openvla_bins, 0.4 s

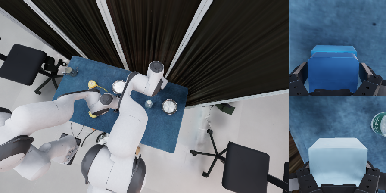R 58 -86 867, 0 18 98, -57 81 -15, 62. L -226 74 973, 0 18 98, -12 98 -18, 76. Camera 1002, 0 -18 -98

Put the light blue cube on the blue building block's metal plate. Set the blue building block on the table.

110 127 128 128 127 121 66 128 125 109 128 128 128 255
